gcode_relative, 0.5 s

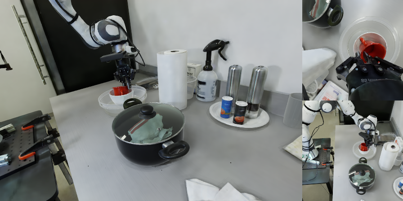R 596 21 115, -11 -23 -97, -51 85 -14, 22. Camera 256 -669 390, 52 74 -44, 79 -61 -9

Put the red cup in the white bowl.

G91 G1 X-39.2 Y5.5 Z81.1 A-0.1 B0.0 C0.0 S75.2
